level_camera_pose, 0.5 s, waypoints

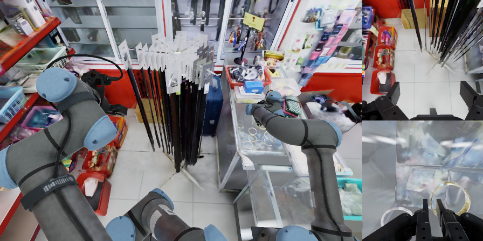R 601 1111 852, 0 100 0, 100 0 3, 15. L -274 510 450, -1 87 50, 100 4 -5, 87. Camera 1142, -1 78 63, 100 1 0
R650778463500600500600500503015 L432627362499587550600504495087

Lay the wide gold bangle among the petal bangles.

R650780463500600500600500504015 L432627362499587550600504495088
